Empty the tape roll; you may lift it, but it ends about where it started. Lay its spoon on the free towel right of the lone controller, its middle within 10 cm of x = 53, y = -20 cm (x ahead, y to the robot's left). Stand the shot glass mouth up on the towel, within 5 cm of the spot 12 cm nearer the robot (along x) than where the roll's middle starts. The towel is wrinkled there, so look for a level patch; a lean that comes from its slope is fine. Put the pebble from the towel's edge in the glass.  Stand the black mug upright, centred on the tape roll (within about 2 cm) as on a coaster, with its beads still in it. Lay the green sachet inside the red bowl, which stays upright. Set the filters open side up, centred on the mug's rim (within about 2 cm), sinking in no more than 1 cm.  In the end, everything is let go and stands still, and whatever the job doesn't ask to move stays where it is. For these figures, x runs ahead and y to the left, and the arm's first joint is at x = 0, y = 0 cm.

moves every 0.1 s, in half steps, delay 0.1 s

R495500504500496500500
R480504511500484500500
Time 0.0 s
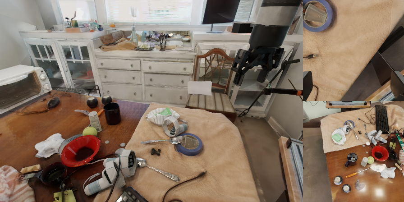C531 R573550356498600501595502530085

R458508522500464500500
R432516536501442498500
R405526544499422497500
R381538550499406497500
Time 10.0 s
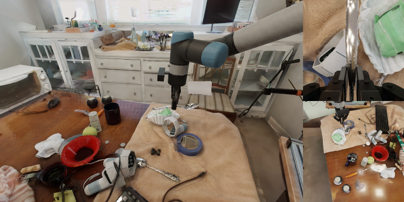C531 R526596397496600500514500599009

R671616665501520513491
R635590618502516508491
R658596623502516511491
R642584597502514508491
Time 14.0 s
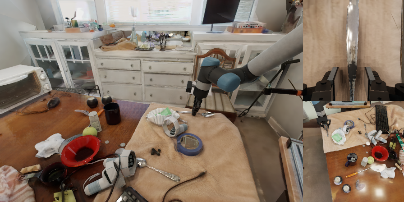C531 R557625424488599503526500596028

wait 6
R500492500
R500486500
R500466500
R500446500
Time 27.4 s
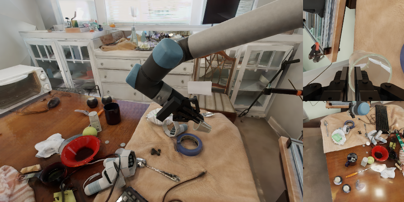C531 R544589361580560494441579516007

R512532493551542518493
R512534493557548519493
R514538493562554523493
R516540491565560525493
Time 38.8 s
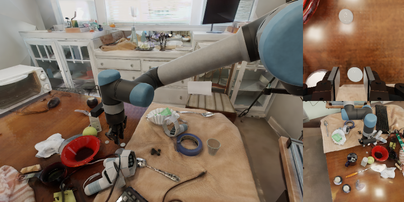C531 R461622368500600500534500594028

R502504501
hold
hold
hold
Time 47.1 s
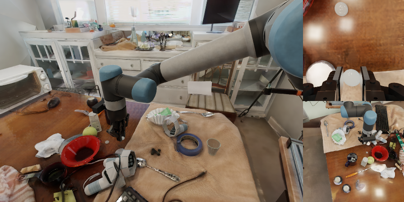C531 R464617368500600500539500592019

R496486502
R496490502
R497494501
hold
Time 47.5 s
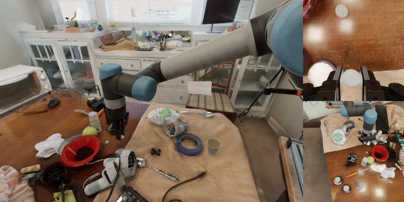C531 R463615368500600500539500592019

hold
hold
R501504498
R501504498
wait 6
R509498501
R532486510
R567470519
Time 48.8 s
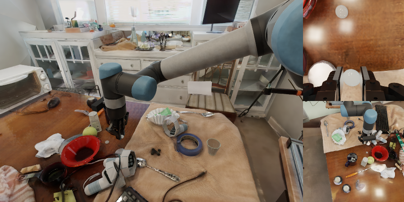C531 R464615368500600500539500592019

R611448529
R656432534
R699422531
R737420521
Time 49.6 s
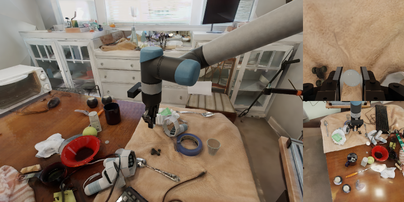C531 R504602373500600500539500592019

R707476467
R711490453
R706502439
R705514429
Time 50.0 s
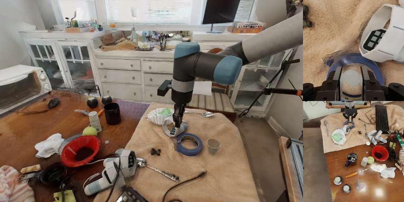C531 R531600368500600500539500592019

R694522424
R667526430
R623522444
R579516462
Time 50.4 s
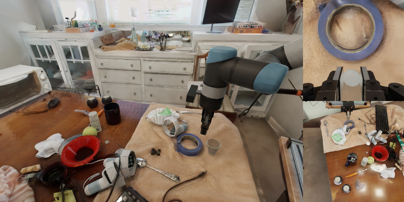C531 R553602359500600500539500592019

R546510478
R524504490
R511500495
R504498501
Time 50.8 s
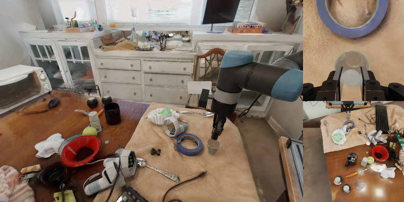C531 R558604356500600500539500592019

R502498501
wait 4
R500508500
R500516500
R500522500
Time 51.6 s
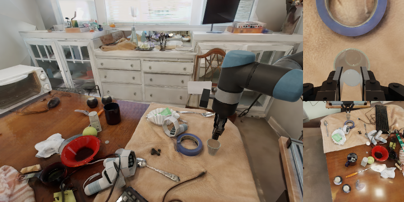C531 R559604356499600501539500592019

R498528499
R498530499
R499532497
R501534498
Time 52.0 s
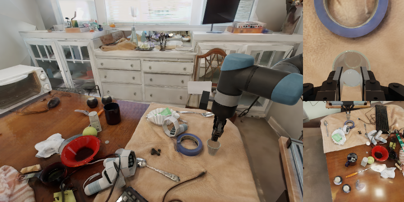C531 R559606357499600501539500592019

R501534498
R501530498
R501524498
R501518498498500499514
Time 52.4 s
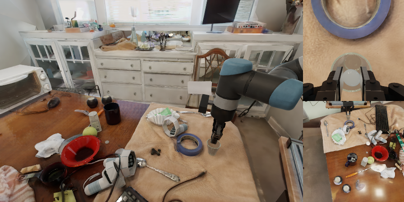C531 R559609356499600501539500592019

R499512497498500499508
R499508497498500499508
R500506500498500499508
R500504500498500499508
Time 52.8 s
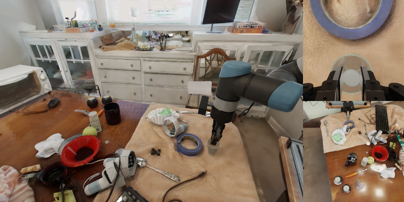C531 R559611356499600500539500592024

hold
hold
hold
hold
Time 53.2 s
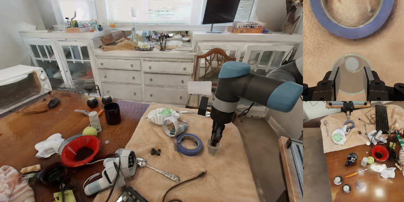C531 R559611356500600500539500592027

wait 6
R500488500
R500476500
R500450500
R500430500
R500412500
R500402500
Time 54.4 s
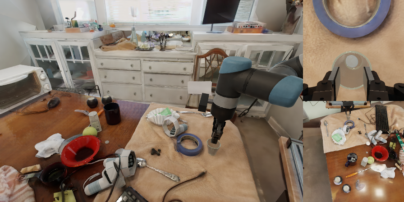C531 R559605356500600500539500592027

R500414500
R501430498
R501454498
R500472500
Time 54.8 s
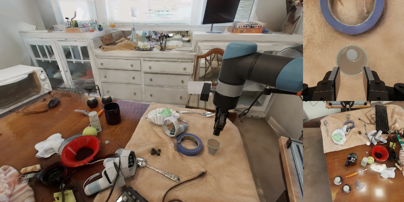C531 R559596356500600500539500592027

R500486500
R500492500
hold
hold
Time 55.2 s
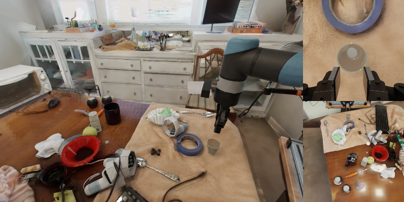C531 R559594356500600500539500592027

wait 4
R492498509500502500500
R466492535500510500500
R430486574500522500500
R388486618500536500500
R347492660501550498500
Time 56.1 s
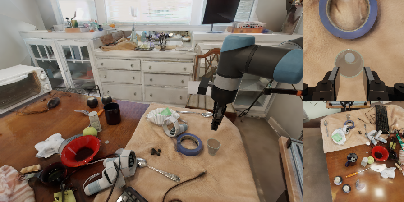C531 R554592362499600500544500590027

R315508693501560498500
R347514657498550499500
R335534668498554499500
R331556670498556499500
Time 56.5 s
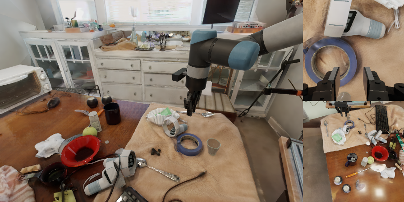C531 R534592383500600500563500578027

R323578677498560499500
R359570639500548500500
R370580627500544500500
R389578606500538500500
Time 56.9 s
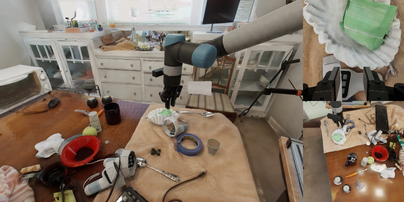C531 R515599402500600500579500562027

R411570585498530499500
R437552556498522499500
R461536532498514499500
R478524514498508499500
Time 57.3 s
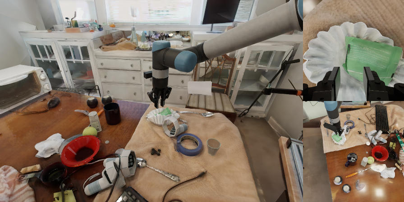C531 R506605412500600500585500553027

R488516504
R494512498
R496510495
R498508496
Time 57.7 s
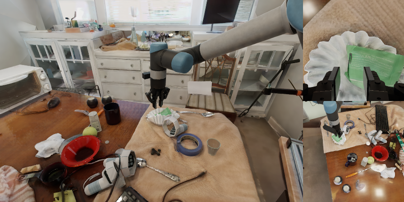C531 R504607413500600500586500550027

R498506496
hold
hold
hold
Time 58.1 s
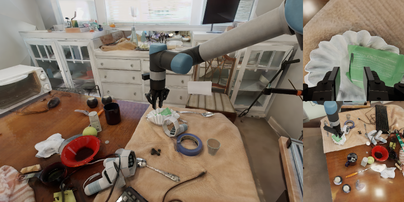C531 R504608413500600500586500550027

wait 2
R503506499
R504512498
R504520498
R507526497
R507530497
R507532497
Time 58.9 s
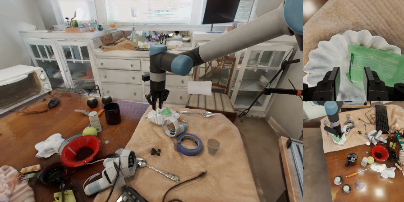C531 R504610413500600500586500550027

R506534499
R506536499500502500500
R503536499
R503536499
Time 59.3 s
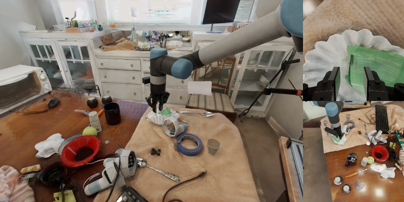C531 R505613412500600500586500550027

R503536499
R504536501
R504534501
R504534501
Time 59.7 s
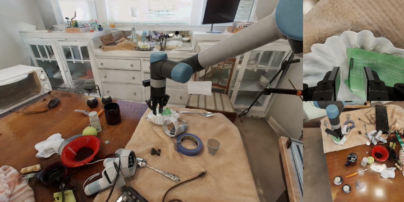C531 R505617412500600500587500550027

R503530499
R503526499
R502520501
R502516501
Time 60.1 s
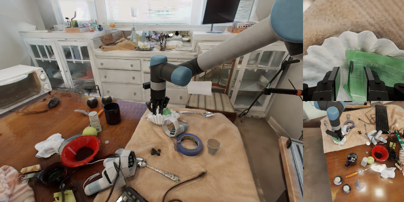C531 R505620412500600500587500550027

R503512502
R504510501
R504510501
R503510499
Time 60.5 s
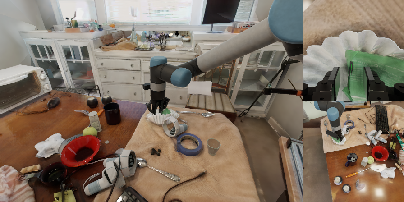C531 R505621412500600500587500550027

R504510501
R504510501
R506510499
R506510499
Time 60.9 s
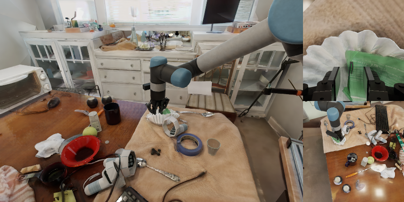C531 R504621412500600500587500550027

R506512499
R506512499
R506512499
R506514499
R506514499
R500500500
hold
R500498500
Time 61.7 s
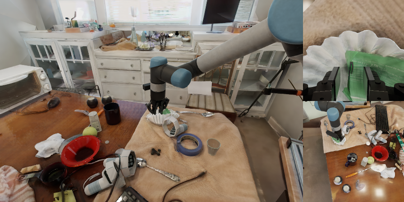C531 R504622413499600500587500550027

R501498498
hold
R503498499
R501496498
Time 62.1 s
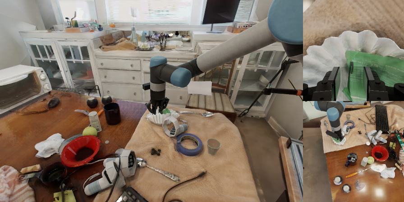C531 R504621412500600500587500550027

R501496498502500501473
R501496498502500501473
R501496498502500501473
R502496501
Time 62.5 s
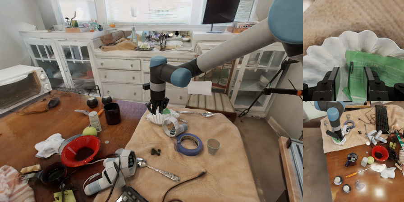C531 R504621412500600500587500550019

R501498498500500500481
R503498499500500500487
R503498499500500500487
R503498499500500500487
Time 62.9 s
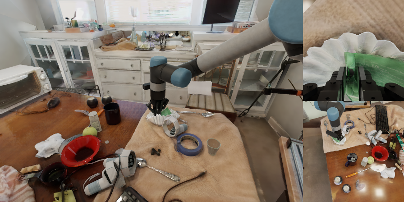C531 R504621412499600500587500550013

hold
hold
hold
hold
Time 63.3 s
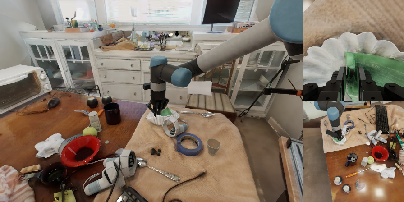C531 R505621412499600500587500550013

R501492503
R501486503
R501470503
R501456503
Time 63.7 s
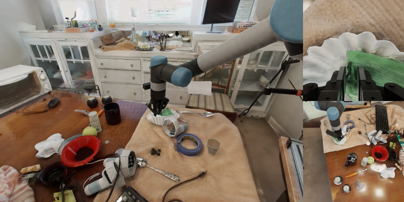C531 R505620412500600500587500550011

R499430502500500500489
R498408503500500500489
R498376503502500501489
R498350503
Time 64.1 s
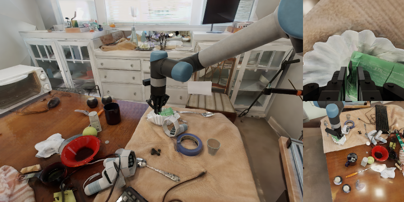C531 R505612412500600500587500550011

R498330503
R499316502
R501356503
R501390503
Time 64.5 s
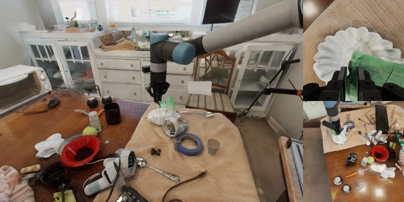C531 R505593412500600500587500550011

R501424503
R499452502
R499470502
R498482503
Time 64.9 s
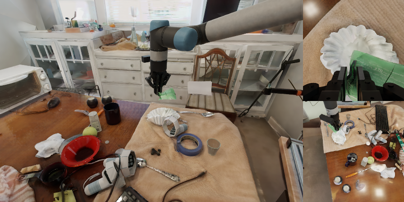C531 R505585412499600500587500550011

R498488503
R498492503
R499494502
R499496502
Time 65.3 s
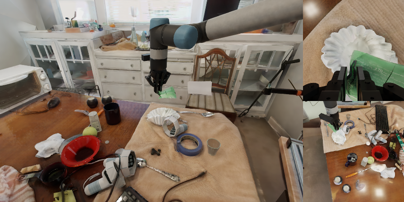C531 R505584412499600500587500550011

hold
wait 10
R491502499
R460504495
R414506487501500503490
